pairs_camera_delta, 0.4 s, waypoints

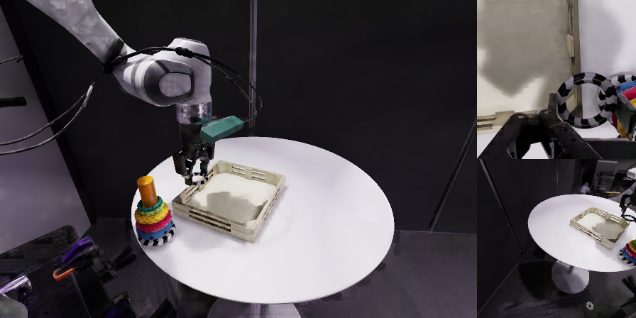R -117 52 674, -4 89 45, -53 36 -77, 62. Camera 528, -1 -88 -48

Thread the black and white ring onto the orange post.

position x=-106 y=-39 z=-82 rotation rx=+1.7 ry=+0.5 rz=-2.2 grip=-21
